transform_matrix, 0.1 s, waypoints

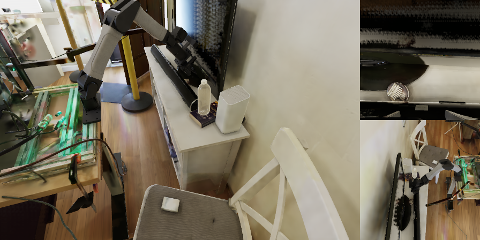R 502 221 446, 65 12 -75, 11 -99 -7, 72. Camera 161 -714 978, 23 70 -68, 95 -31 0
matrix: 0.750 0.105 0.653 0.502 0.034 -0.992 0.121 0.221 0.661 -0.069 -0.747 0.446; gripper: 0.072

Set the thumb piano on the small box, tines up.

matrix: 0.829 0.138 0.542 0.514 0.055 -0.984 0.167 0.297 0.556 -0.109 -0.824 0.414; gripper: 0.074
